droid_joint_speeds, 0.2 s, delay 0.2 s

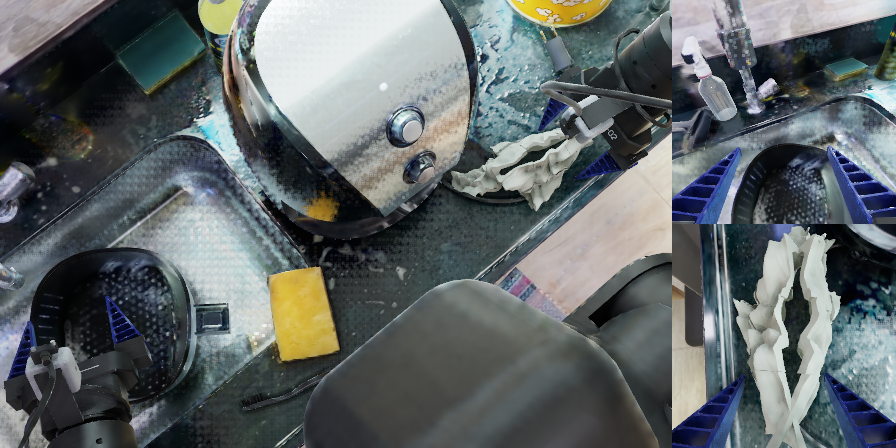R joints 27 -105 12 -95 34 -52 -30, 199 -423 21, 4 53 -85, 99 -11 -2, 80. L joints 14 26 -2 -140 24 43 94, 405 194 116, 89 -29 -35, -34 -94 -8, 89. Camera 138 17 1013, 17 -14 -98, -63 -77 0

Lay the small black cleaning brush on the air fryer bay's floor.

[0.44, -0.61, 0.06, 0.00, -1.03, 0.14, -0.74, 0.16, 0.00, 0.24, 0.00, -0.11, 0.19, 0.14, 0.04, 0.22]
